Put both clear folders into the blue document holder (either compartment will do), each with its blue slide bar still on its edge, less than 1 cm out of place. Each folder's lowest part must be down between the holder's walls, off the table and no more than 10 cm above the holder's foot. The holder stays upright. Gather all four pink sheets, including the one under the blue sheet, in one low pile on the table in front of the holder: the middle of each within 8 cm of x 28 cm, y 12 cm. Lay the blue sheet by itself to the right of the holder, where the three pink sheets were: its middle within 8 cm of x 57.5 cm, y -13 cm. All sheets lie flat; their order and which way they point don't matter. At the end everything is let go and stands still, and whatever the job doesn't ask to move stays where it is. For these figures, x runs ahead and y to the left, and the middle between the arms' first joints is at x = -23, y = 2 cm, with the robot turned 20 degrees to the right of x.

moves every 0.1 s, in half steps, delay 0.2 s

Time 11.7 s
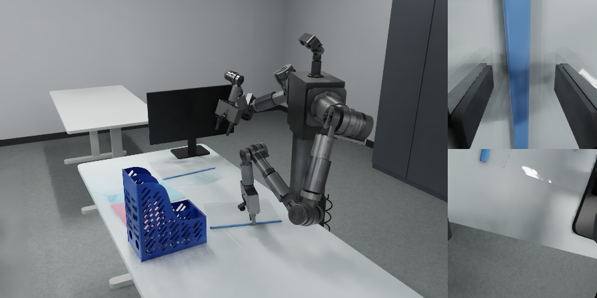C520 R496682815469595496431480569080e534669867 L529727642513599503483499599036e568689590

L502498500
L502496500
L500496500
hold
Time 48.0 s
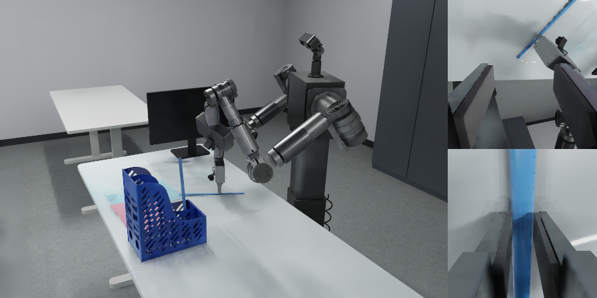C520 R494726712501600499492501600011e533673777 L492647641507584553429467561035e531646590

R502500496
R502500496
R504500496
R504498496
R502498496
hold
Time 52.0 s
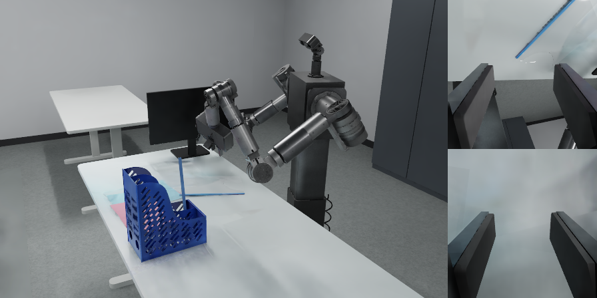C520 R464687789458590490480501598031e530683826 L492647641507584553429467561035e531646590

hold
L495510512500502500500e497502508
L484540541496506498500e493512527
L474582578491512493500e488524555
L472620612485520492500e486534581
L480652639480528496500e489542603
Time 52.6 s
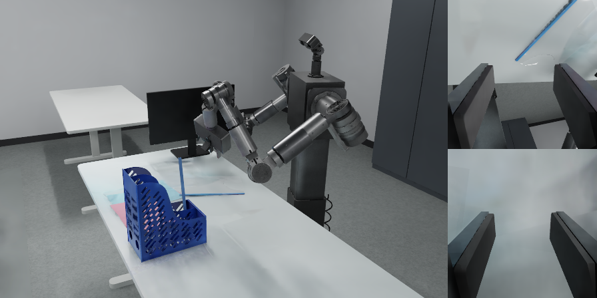C520 R464687789458590490480501598031e530683826 L489653646509586551430469564035e530648594

L494670654476534502500e496546620
L508674656471540507500e503544627
L520668655468548515500e510538634
L527646648472550521500e519532631
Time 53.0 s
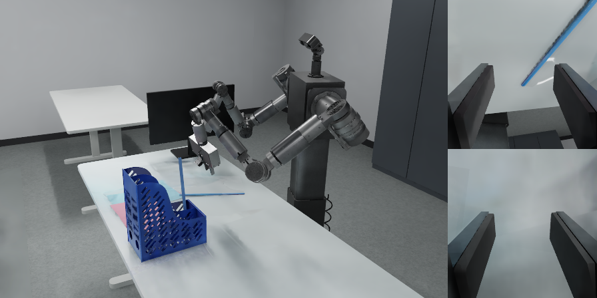C520 R464687789458590490480501598031e530683826 L484685674516593533445481581035e529656615

L527612631475550524500e524524617
L522584613479546524500e524514603
L515552586486536521500e520508576
L513528552491522511500e515504548
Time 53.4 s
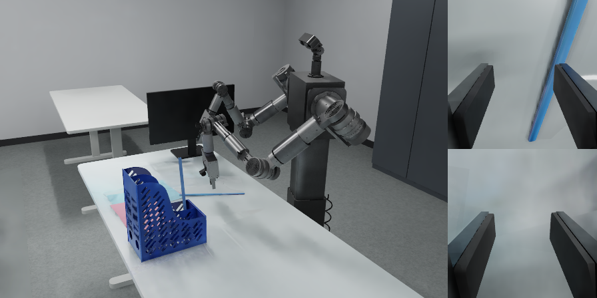C520 R464687789458590490480501598031e530683826 L486713702507599508480493598035e532662639

L508510521498508504500e506500519
L503502506
hold
hold
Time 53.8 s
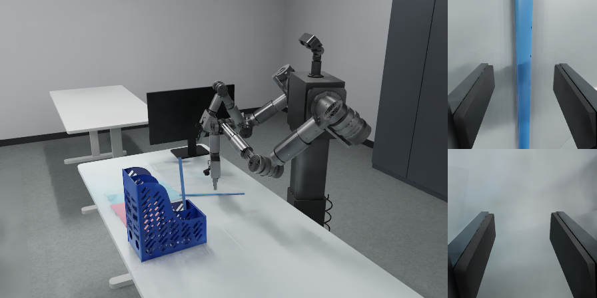C520 R464687789458590490480501598031e530683826 L488719711500600502493498600035e534663648

hold
L500514500e502504500
L500540500e508512499
L502546498e510514499
L504526496e504508500
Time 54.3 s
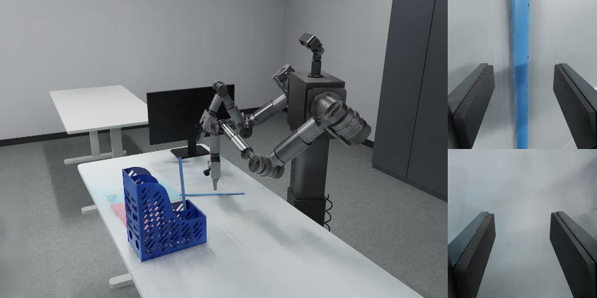C520 R464687789458590490480501598031e530683826 L488721711500600503494497600035e535664648

L502506498
hold
hold
hold
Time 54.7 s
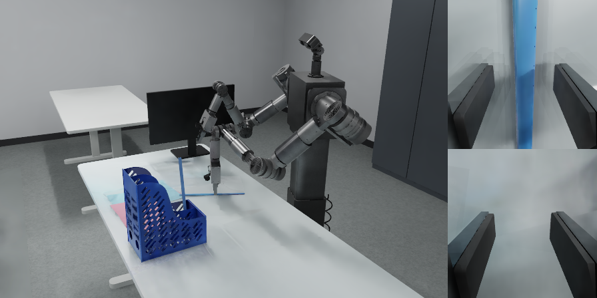C520 R464687789458590490480501598031e530683826 L488726711500600503493497600035e536665647

L500502500
L500504500
L500504500
L500506500
L500506500
L500504500
L500504500
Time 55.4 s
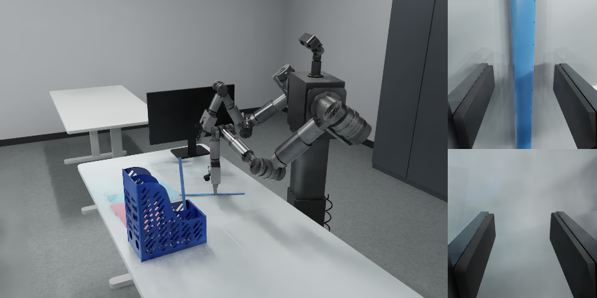C520 R464687789458590490480501598031e530683826 L488726711500600503494497600035e536665647

L500506498
L502506500
L500500500
L500500500
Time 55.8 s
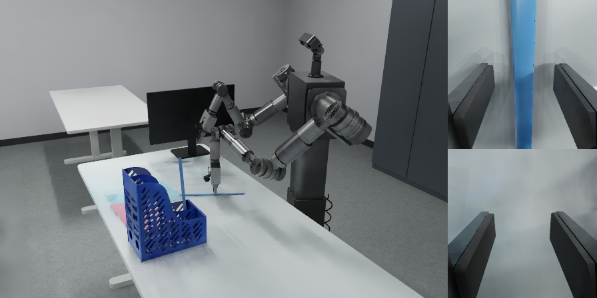C520 R464687789458590490480501598031e530683826 L488727711500600503494497600035e536666647

L500500500
L500498500
hold
L500500498500500500466
L500500498500500500466
L500500500500500500485
L500500500500500500490
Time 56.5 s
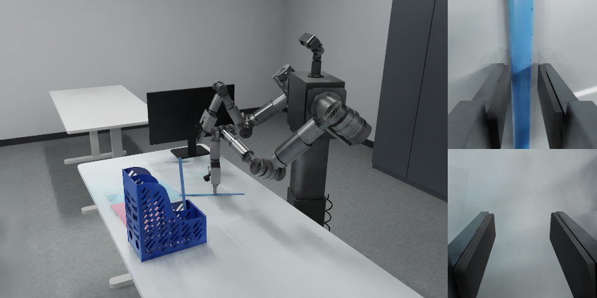C520 R464687789458590490480501598031e530683826 L488727711499600503494497600014e536666647

L500500500500500500490
L500500500500500500490
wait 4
L500486500
L500472500
L508464483508494501490
L516462465516490500490
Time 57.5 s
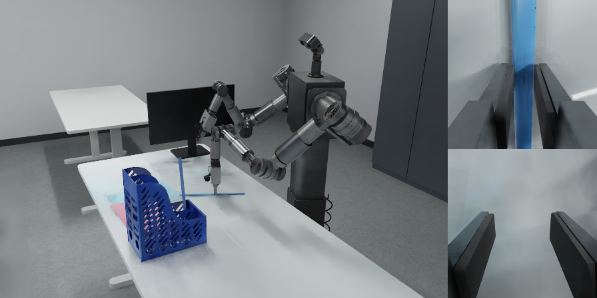C520 R464687789458590490480501598031e530683826 L489726711500600502494498600012e536666646

L526452442524484498490
L531438429528480499490
L535436419530480497490
L532436421529480495490
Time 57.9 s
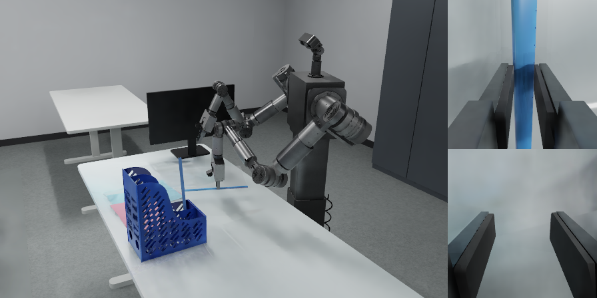C520 R464687789458590490480501598031e530683826 L492716705499599513487487598012e538671638

L532432423527482493490e523520418
L532432421525484491490e520512422
L527432416521486492490
L530430421523488490490
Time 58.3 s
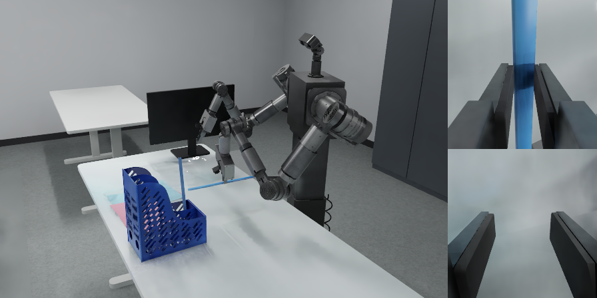C520 R464687789458590490480501598031e530683826 L501699687501593537471465589012e545679619

L532430425523490490490
L530430423521490490490
L532428425523492488490
L530428425525492491490
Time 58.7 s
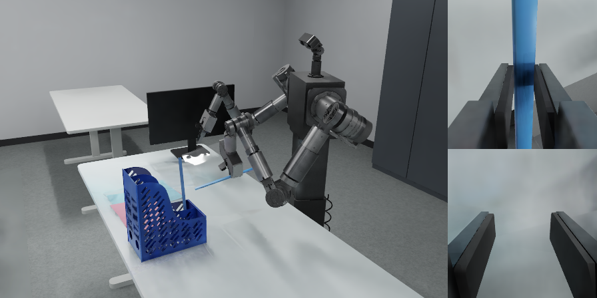C520 R464687789458590490480501598031e530683826 L508685671505585552462453580012e549680608

L532428423527490493490e525488418
L534430423527490493490e532486407
L535432417527488491490
L534432421531486493490
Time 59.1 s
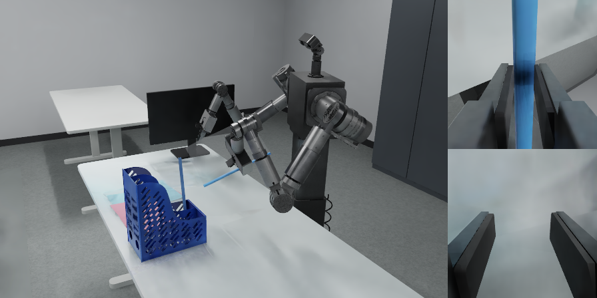C520 R464687789458590490480501598031e530683826 L517669656509572568454442567012e553679596

L531438429533484495490
L529444435531482493490e559510450
L526450440531480493490e563512458
L522458446529480493490
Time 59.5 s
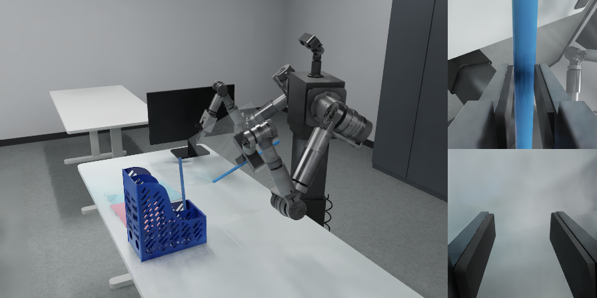C520 R464687789458590490480501598031e530683826 L524654641505554584446430548012e562679583

L517464453529480491490
L510468459529478489490
L506474464528478487490
L501480470528478487490
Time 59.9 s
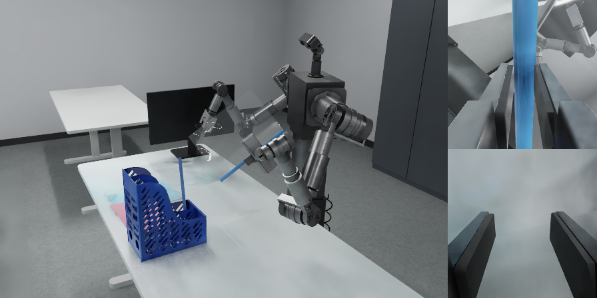C520 R464687789458590490480501598031e530683826 L529645631494533594437426523012e574683578

L492486477524478482490
L486488482522478478490
L479486488520480478490
L473484493519482476490
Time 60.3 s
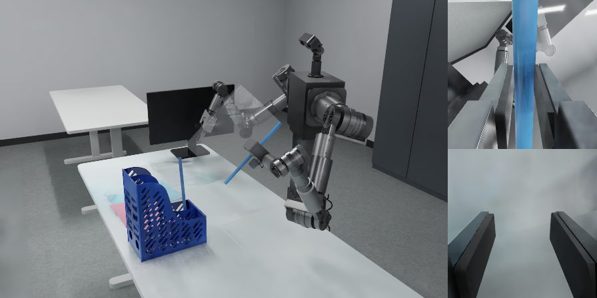C520 R464687789458590490480501598031e530683826 L528640625483518597428430500012e582687580

L482492498510490485490
L496498500
hold
hold
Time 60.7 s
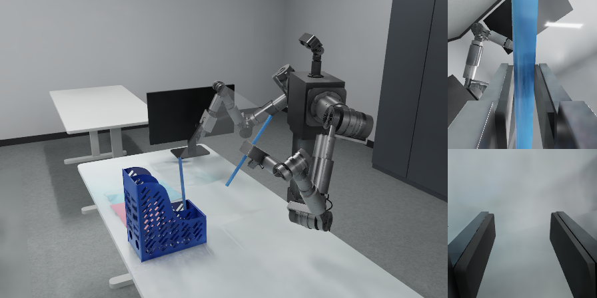C520 R464687789458590490480501598031e530683826 L524637624473509596420443483012e586689581

L490504501505496490490e510502497
L459514504516488465490e529504487
L429532505524478440490e549502475
L419554502527474432490e559500470
L428566501524476438490e557498472
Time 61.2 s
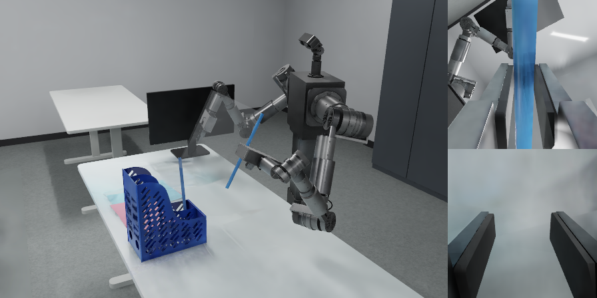C520 R464687789458590490480501598031e530683826 L517638624467506594413460472012e589690580

L456552501514486459490e538496480
L484528502504496482490e517498490
L498508500
hold
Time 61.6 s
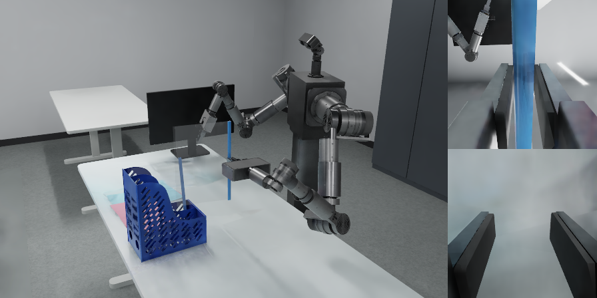C520 R464687789458590490480501598031e530683826 L504648624456507590410498456012e598689575

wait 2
L479500492502498500490e490498501
L429502470504492500490e456488495
L377504449502488502490e421476490
L353506443500488500490e401462486
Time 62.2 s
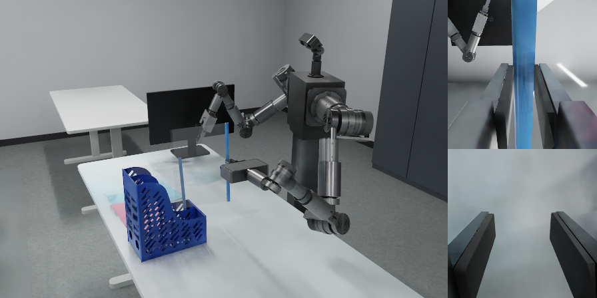C520 R464687789458590490480501598031e530683826 L500649622455506589411500455012e596688575

L366506450500488498490e411460487
L411500471498492500490e439470492
L465496490e472486497
L494496497
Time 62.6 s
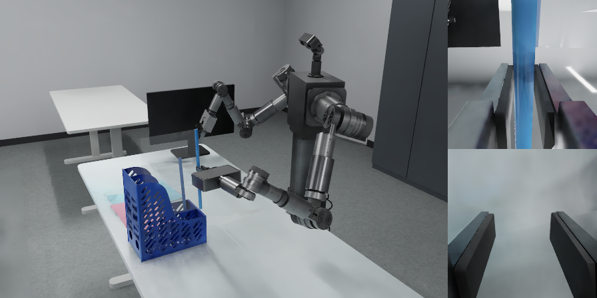C520 R464687789458590490480501598031e530683826 L473652611447507585415500447012e581682573

hold
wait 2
L496518500e501504506
L492566495e506516517
L492618495e515528530
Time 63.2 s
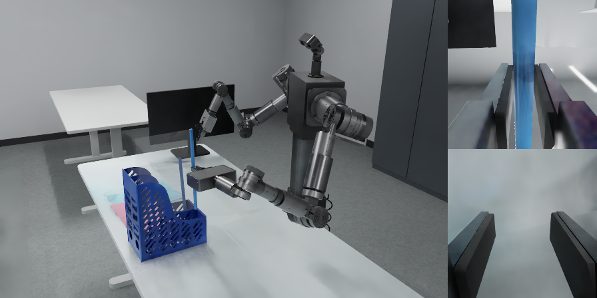C520 R464687789458590490480501598031e530683826 L471652610446507584416499446012e578681573

L500648500e520534536
L507640507e521530534
L509596509e516520524
L506542505e505508511
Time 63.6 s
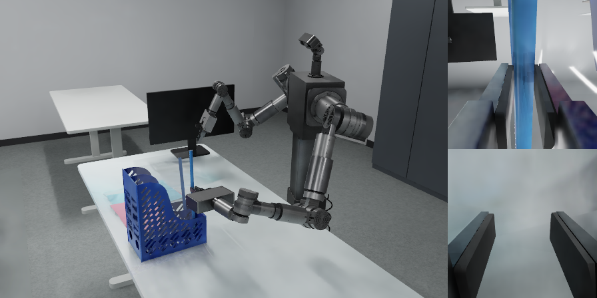C520 R464687789458590490480501598031e530683826 L469675610446507584416498446012e580686577

L502510502
hold
hold
hold
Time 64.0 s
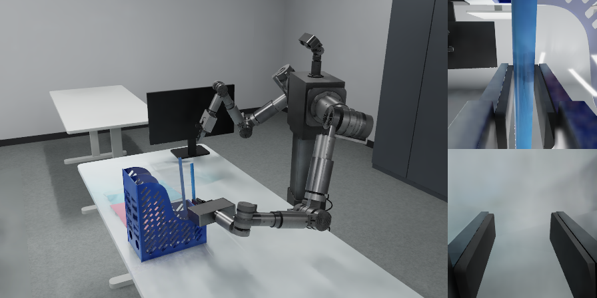C520 R464687789458590490480501598031e530683826 L471685611446507584416500446012e582688580

hold
L500500500500500500516
L500500500500500500516
L500500500500500500507
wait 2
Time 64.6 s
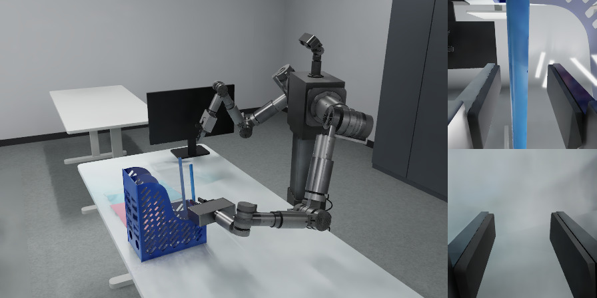C520 R464687789458590490480501598031e530683826 L471685611446507584416500446027e582688580

hold
L517480490500502502506
L534460479500502502506
L559448490495506514500
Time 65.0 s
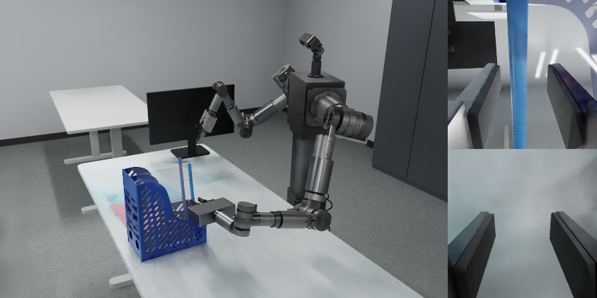C520 R464687789458590490480501598031e530683826 L471683610447507584415499447029e583688580

L578442508491512525500
L580444520491516529500
L578448524491518531500
L578448524489518531500
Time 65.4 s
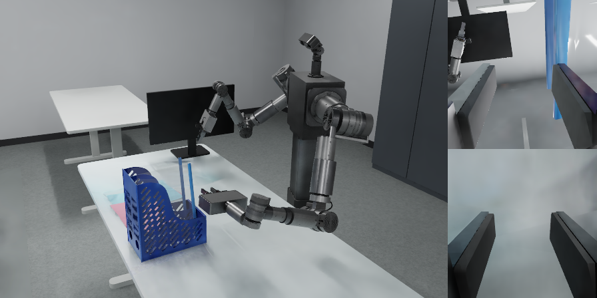C520 R464687789458590490480501598031e530683826 L484672611452503588413486453032e589689578

L578448524489516531500
L578448524489516531500
L576448524491518531500
L543470514494510517500
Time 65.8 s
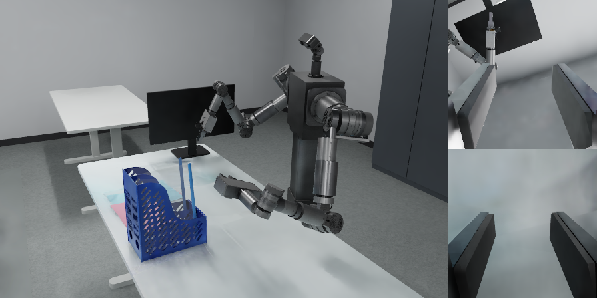C520 R464687789458590490480501598031e530683826 L501660616464501593414462467032e593690578

L510494503
hold
hold
hold
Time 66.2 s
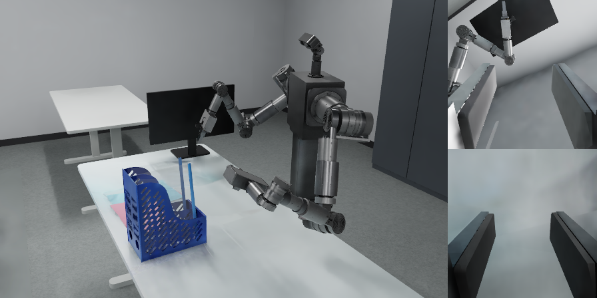C520 R464687789458590490480501598031e530683826 L509655619470500595416452474032e595690577

L499504510498504504500e492500501
L500518538487514513500e469498509
L501532570475528524500e442496518
L504538597468542535500e415492527
L509542611459554546500e396484535
L513542612456562556500e381472544
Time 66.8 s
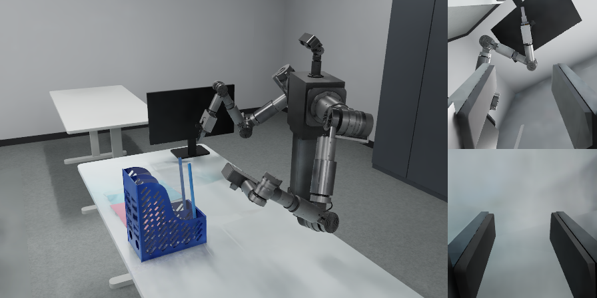C520 R464687789458590490480501598031e530683826 L509660626479508598419442488032e589690579

L514536600456570560500e376462550
L510528581453574562500e374448553
L502516557456572560500e382440552
L496506536458570554500e394434549
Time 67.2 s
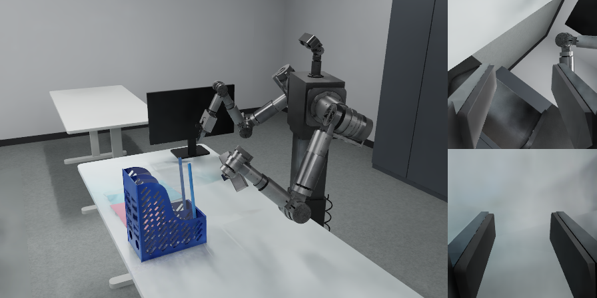C520 R464687789458590490480501598031e530683826 L513672650518545588462421548033e563683589

L490496521463560544500e413438545
L487492511470544535500e436448536
L491490507482526520500e464468522
L496494504493510507500e485486510
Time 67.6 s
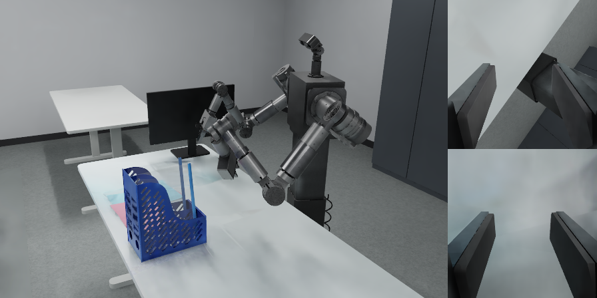C520 R464687789458590490480501598031e530683826 L512675656530576557520436575033e544672598

hold
hold
hold
hold
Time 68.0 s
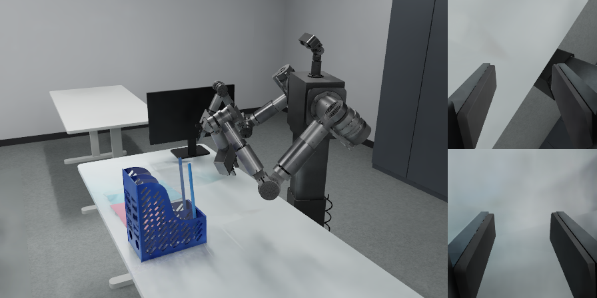C520 R464687789458590490480501598031e530683826 L511674656529581551529442576033e540668600

L495502506e498498502
L478510522500504502500e491492505
L455524544499508506500e481482512
L438542558497510508500e474474519
L421562564491512513500e467466525
L407582561484516520500e463460530
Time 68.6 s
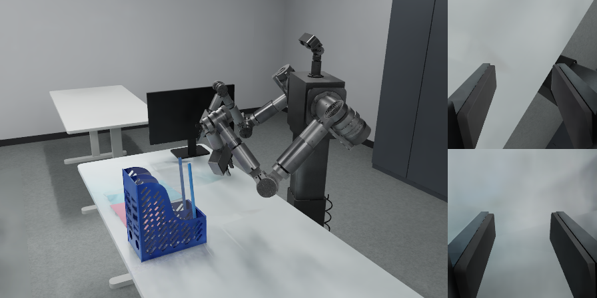C520 R464687789458590490480501598031e530683826 L504678663529582549534443575033e537665602

L397598546479520526500e462454534
L391608525471524531500e462452536
L384608498464528536500e464448538
L384594472462532536500e468452537
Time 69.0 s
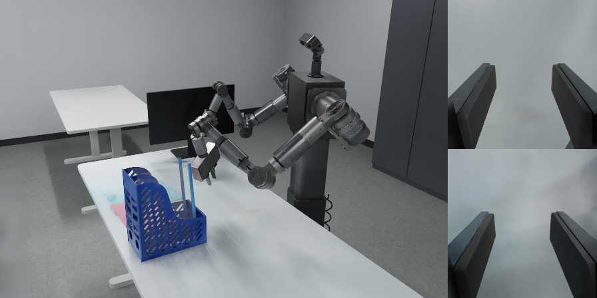C520 R464687789458590490480501598031e530683826 L483696674519592536553460575033e530657608

L382578452458534536500e472454537
L387556442458534534500e476458534
L403534442463530530500e483464526
L429514452472524521500e488474517
